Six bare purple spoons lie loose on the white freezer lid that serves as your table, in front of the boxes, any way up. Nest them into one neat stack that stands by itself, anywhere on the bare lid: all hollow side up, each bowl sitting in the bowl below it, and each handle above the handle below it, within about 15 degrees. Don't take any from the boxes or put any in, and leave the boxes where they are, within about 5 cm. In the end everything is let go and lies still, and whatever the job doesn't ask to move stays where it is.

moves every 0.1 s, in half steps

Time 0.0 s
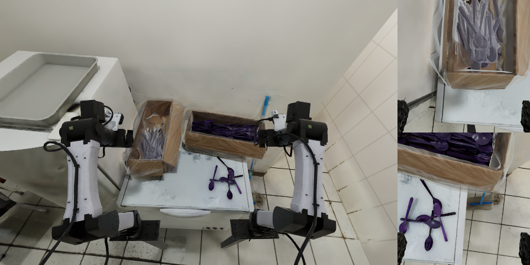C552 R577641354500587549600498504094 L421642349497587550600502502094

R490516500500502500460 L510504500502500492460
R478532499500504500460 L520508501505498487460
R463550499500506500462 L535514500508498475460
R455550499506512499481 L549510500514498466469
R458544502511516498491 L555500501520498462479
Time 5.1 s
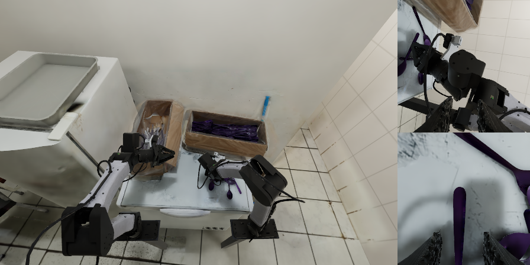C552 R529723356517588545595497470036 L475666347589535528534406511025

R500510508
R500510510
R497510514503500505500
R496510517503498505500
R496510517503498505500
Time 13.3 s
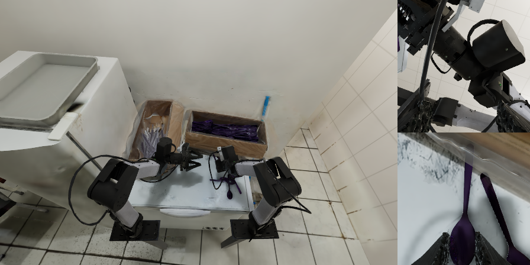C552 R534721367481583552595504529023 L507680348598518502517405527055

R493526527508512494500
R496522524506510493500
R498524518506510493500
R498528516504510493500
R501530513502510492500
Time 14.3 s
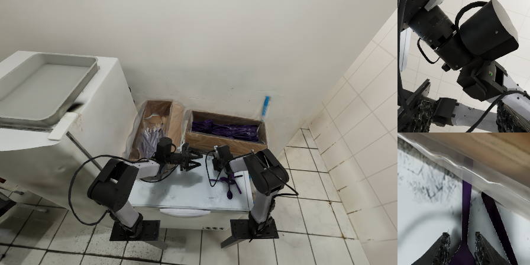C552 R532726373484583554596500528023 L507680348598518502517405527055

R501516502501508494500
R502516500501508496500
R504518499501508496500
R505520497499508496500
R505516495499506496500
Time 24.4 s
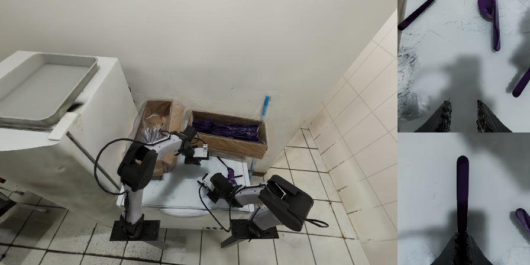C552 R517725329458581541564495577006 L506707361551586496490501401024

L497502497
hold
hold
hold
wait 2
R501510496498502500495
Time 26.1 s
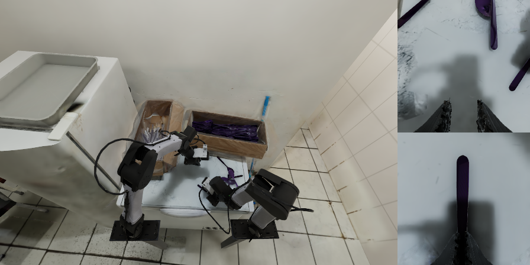C552 R517732327459583538563496577006 L505707360550586495490500401024

R495494513505506505495
R497492512503506503495
R497492512503506503495
R497492512503506503495
R497492512503506503495
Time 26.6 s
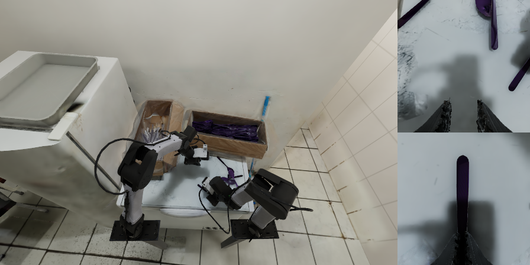C552 R517732327460583538564496577006 L505707360550586495490500401024

R496492509503504503495
R496494509
R494494507
R494494507
R497496505
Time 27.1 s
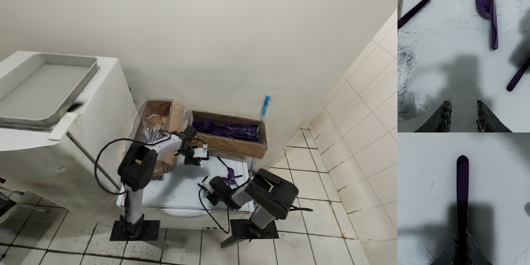C552 R517732328460582540565495576006 L505707360550586495490500401024

R497496503
R497498503
R497498503
R497498503
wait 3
R498498501502500500519
R498498501502500500519
R500498502502500500514
hold
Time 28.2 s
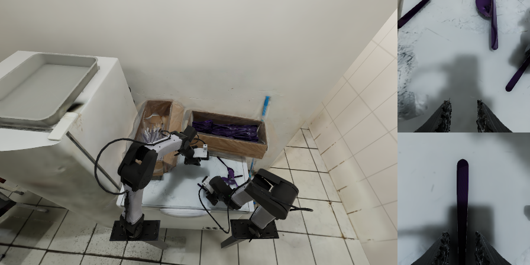C552 R517731328459582541565495576024 L505707360550586495490500401024

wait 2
R500492498
R500484498
R500468498
R501454496
R504454493
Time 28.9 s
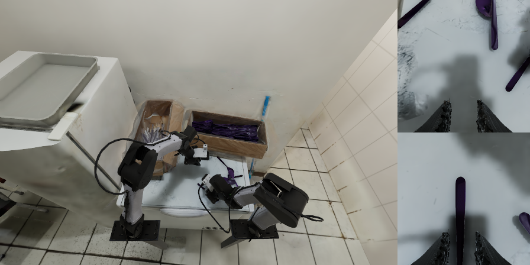C552 R515724330456578544566495575024 L505707360550586495490500401024

R511462488493500494500
R525470483488500489500 L500500500500500500512
R535470482488500489500 L500500500500500500512
R560470484485506486500 L500500500500500498507
R581474487481512485500
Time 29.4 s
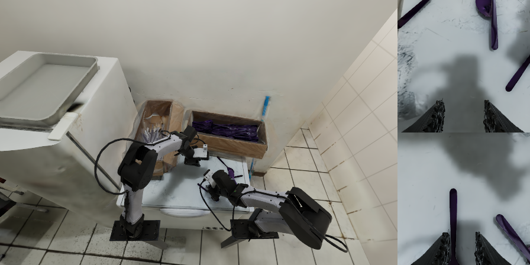C552 R518714332458578546569495572024 L505707360550586495490500401035

R587484482475514484500
R592494477473514483500 L511506488
R591502471471512485500 L521514480
R590504468470510487500 L526518478
R586502469472508489500 L542534461
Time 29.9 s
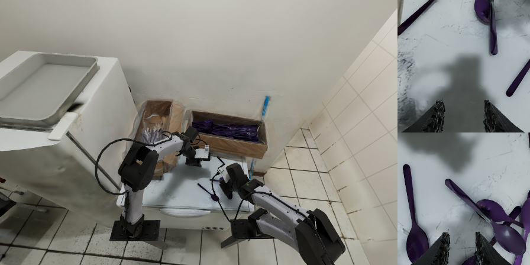C552 R537711334473585545581495559024 L508707359551586495488502401035

R579502470473508491500 L551548451
R577500471473508493500 L556556446497494503500
R575502471473506493500 L558562455499492504500
R575500473474506496500 L558566463499490504500
R571502472476506496500 L555568470501488502500
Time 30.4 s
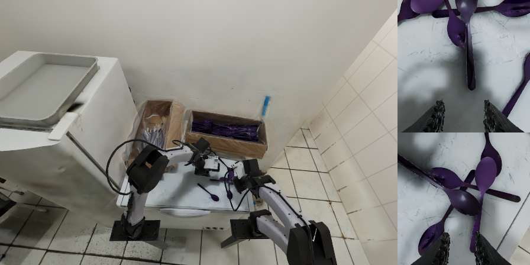C552 R555709335485590540589495545024 L521716348551586492485500401035

R569504471474506498500 L546564480501488502500
R559506471473504500500 L534558488501488502500
R549506475477502501500 L526548496502488500500
R535504476479498503500 L520540501502488500500
R514504475483494504500 L513528499502490500500
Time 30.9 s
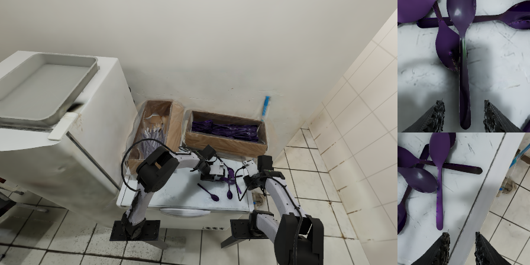C552 R570710335493594533593494535024 L527725346551586493487500401035

R508502477484494506500 L504520499501492502500
R506504477486496507500 L500514498501494502500
R510504478486500507500 L498512500501494502500
R505504479486498507500 L499512498501494502500
R503502480488498507500 L497514497501494502500
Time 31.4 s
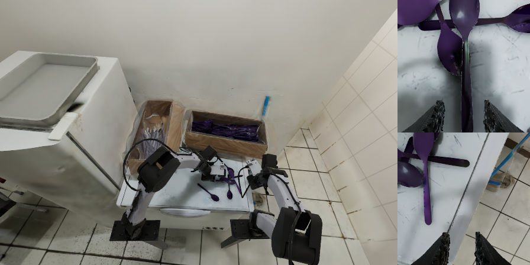C552 R574710335495595531594494533024 L528726346551586495488501401035

R503502480488498507500 L495514495500494502500
R505502481488498507500 L495510495
R501502480488498507500 L498504500
R495502478488496507500
R489504477488496507500
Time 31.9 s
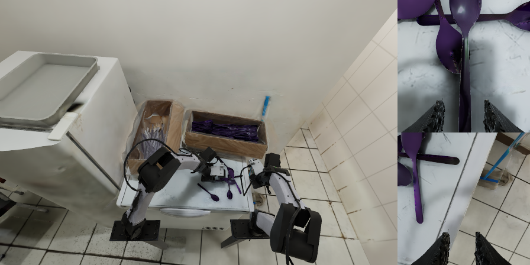C552 R577709336496595530595494532024 L528727346551586496491501400035

R487504478488496507500
R487504478490496508500
R487502478490496508500
R487502478490496508500
R488502481490496508500
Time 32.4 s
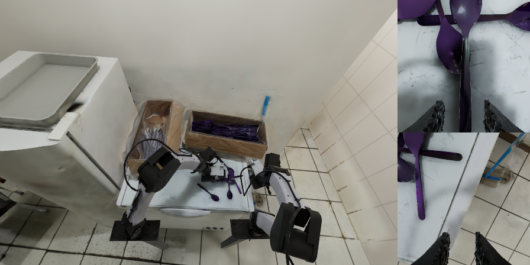C552 R576710335495596528594495533024 L528727346551586496491501400035

R489502485494498507500
R492502490497498505500
R495502495
hold
hold
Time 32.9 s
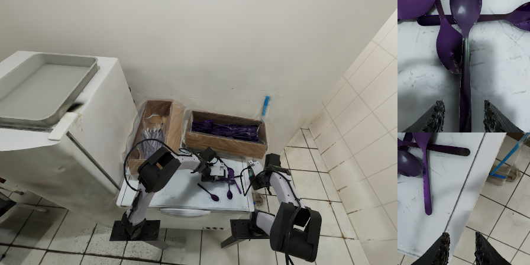C552 R575710333492596525594498534024 L528727346551586496491501400035

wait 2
L505506497
L511508497500498498500
L511508497
L515508499
L516508504
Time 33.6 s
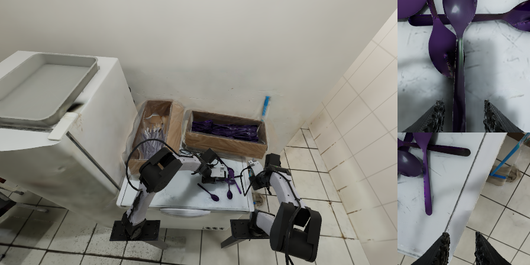C552 R575710333492596525594499534024 L529729344550586495491500400035

L515508506
L515506506
L517504508
L516498510505496497500
L514496512505496497500
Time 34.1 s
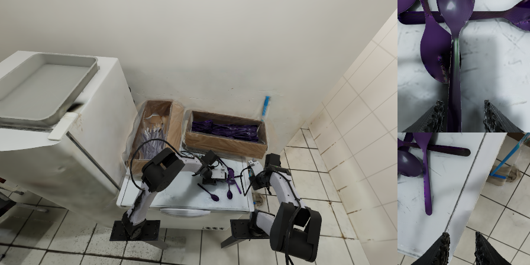C552 R575710333492596525594499534024 L530732343550586495491499400035

L513492513505496497500
L511492513
L510492511
L510492511
L510492511
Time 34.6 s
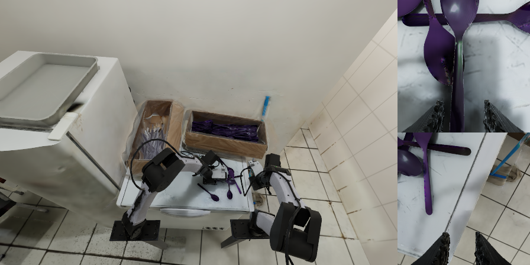C552 R575710333492596525594499534024 L530731344550586496492500400035

L508492508
L508492508
L507494506
L507494506
L505494505
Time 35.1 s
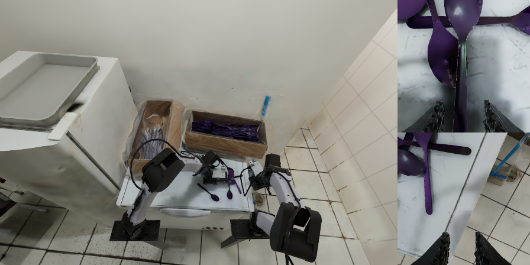C552 R575710333492596525594499534024 L531731345551586497493501400035

L505496503
hold
hold
hold
hold
L498500500500502500464
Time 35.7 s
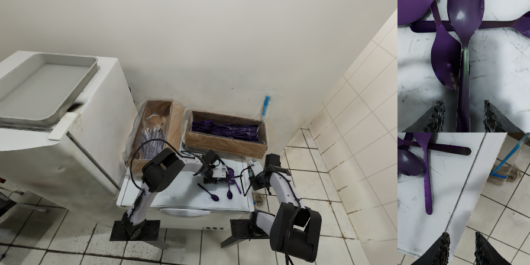C552 R575710333492596525594499534024 L531731345551586497493501400024

L498500500500502500464
L500500500500500500486
L500500500500500500492
L498500500500500500492
L498500500500500500492
L498486500
L500472500
L500446500
L498420500
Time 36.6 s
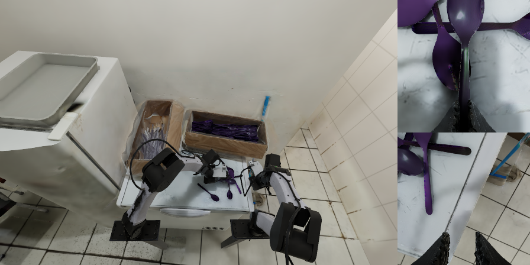C552 R575710333492596525594499534024 L531730345551586497493501400009

R500500500500500500512 L495406497500502500492
R500500500500500500512 L491396494
R482510498500500500506 L472400481501518496492
R466518494 L449410463499530498492
R468518496 L449430463499532498492
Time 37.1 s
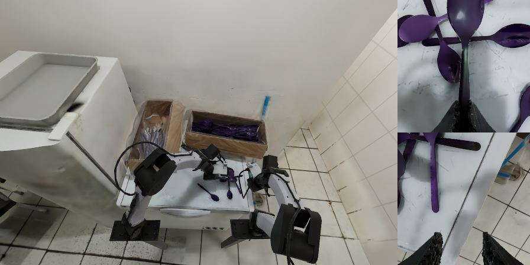C552 R572712331491597523593500535035 L530716344551586494486502401009

R462528505 L440454459497532497492
R456540512504506499500 L433476455494534499492
R442554511504506499500 L423492444494536501492
R461538515506510499500 L438492450494528501492
R477544527507512498500 L433498445495534497492
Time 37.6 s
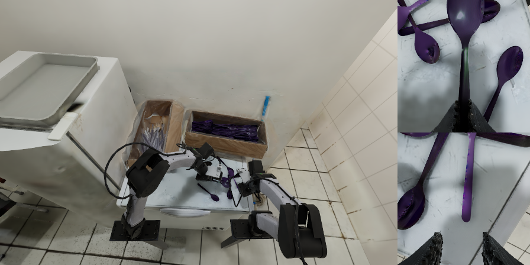C552 R563720328490597521593501538035 L522715339549586486469502405009

R485552537509514498500 L429504444495540495492
R486550534507508498500 L434504449495536495492
R490528531509508498500 L440510452495534495492
R497504536515506497500 L449512455495534495492
R497498530513504499500 L451516455493532494492
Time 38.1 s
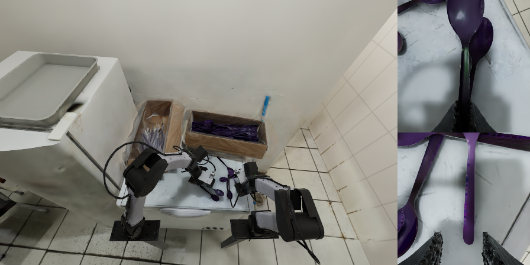C552 R561727330491597522594501535035 L514720334546586478451504413009

R498500518507504498500 L455516458493528496492
R499502512 L460512461490520498492
R500502510 L464516462488518499492
R500502508 L468520463485516501492
R499502506 L468526463485514503492
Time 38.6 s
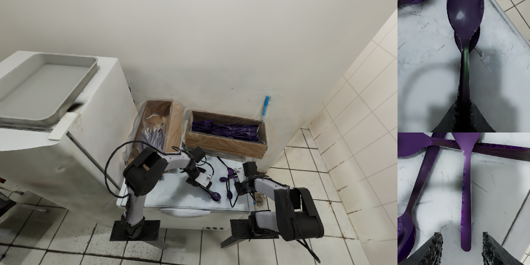C552 R561727332492597525594499533035 L512722333546585475441507419009

R499502504 L468528463485512504492
L469524466485512503492
L469522466485512503492
L471520468485510503492
L472512471485506503492
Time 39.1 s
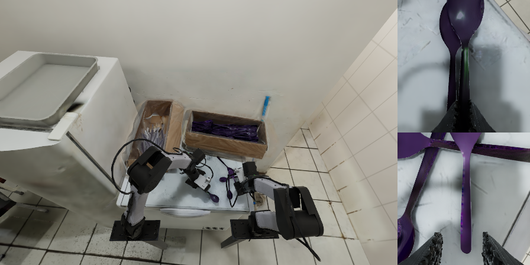C552 R561727332493597525594499533035 L510726331543585471436506423009

L474506471485504501492
L476502473485502501492
L476502472485502503492
L476502472485502503492
L476504472487502503492
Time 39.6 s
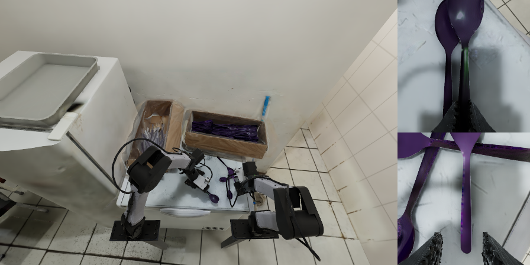C552 R561727332493597525594499533035 L509726330543584469435505424009

L481504477489500503492
L489500485493500502492
L497498495
hold
hold
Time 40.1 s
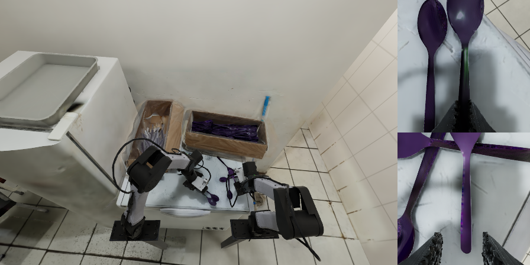C552 R561727332493597525594499533035 L507727328542584465435501424009

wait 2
L508500510
L514500520
L518502527501498502492
L524502535
L523500534
L516498527
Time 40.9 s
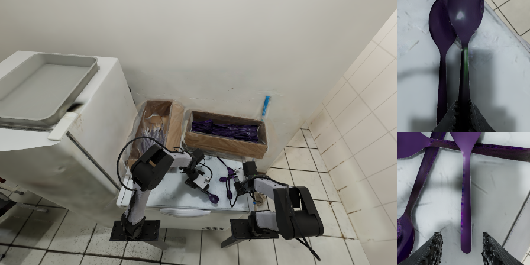C552 R561727332493597525594499533035 L509727330542584464435500424009

L515500524
L515500524
L518502529506498501492
L518500529
L515500524
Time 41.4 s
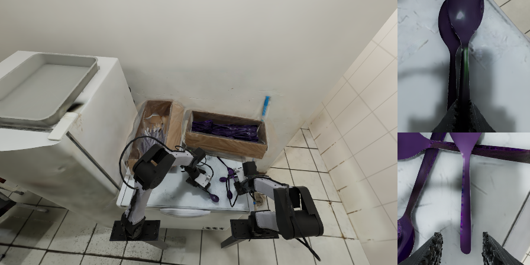C552 R561727332493597525594499533035 L511727332542584465435500424009

L511500521
L508502516
L508502516
L508502516
L507502514
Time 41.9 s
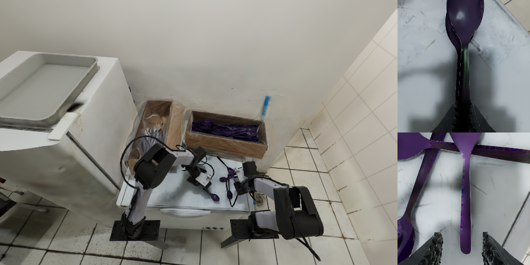C552 R561727332493597525594499533035 L512727334542584465435501424009

L502502509
L501502506
hold
hold
hold
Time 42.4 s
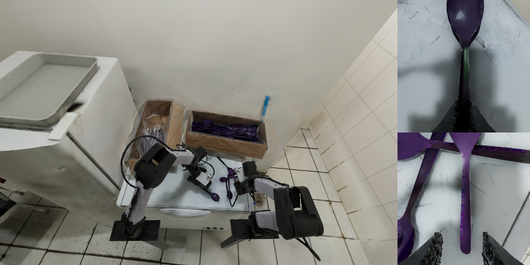C552 R561727333493597525594499533035 L512728335541585467436501423009

hold
hold
R504508501501498502500 L502504499
R505514503 L502508499
R505514505 L502508499
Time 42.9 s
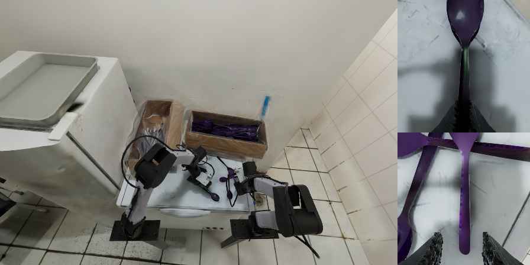C552 R561728332493597524594499533035 L512728335541585466436500423009

R502516507 L502508500
R500516508505498503500 L502508500
R500520508505498505500 L504510501
R499516504505498505500 L504510501
R498518501503498505500 L503512503
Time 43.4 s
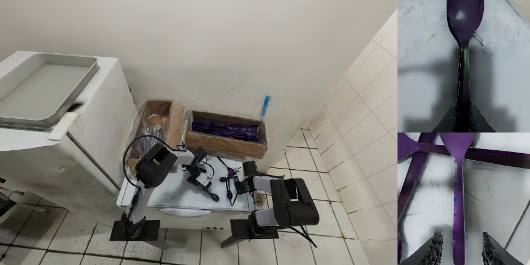C552 R562731335493597525594498533035 L512729334540585466436499423009

R496518499 L503512503
R498518493 L503510503
R496512491 L503508503
R496510491 L503506503
R497510489 L504506501
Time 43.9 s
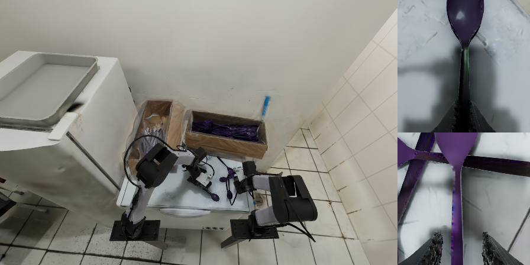C552 R561732336493596526594498534035 L512730335541585466436500423009

R497510487 L502506500
R497510485 L499506498
R497508487 L497506495
R499504494 L496506493
L495504495
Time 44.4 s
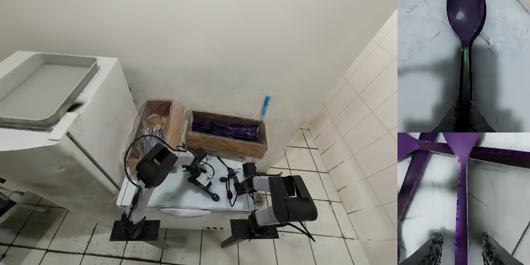C552 R561733334491596525594500534035 L512731335542585467436502423009

L497502497
hold
hold
hold
R500502498500500500465 L500500498498500501516
R500502498500500500465 L500498498498500501516
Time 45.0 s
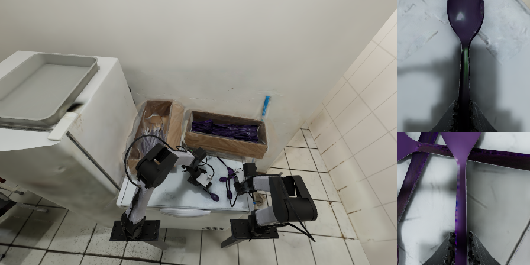C552 R561733334491596526594500534011 L512731335541585467436501423017

R501502496500500500487 L500498500500500502513
R501502496498500500492 L500496500
R501502496498500500492 L500496500
R501502496498500500492 L500496500
R501494496 L500488500
R501486496 L500480502
R501468496 L501462502
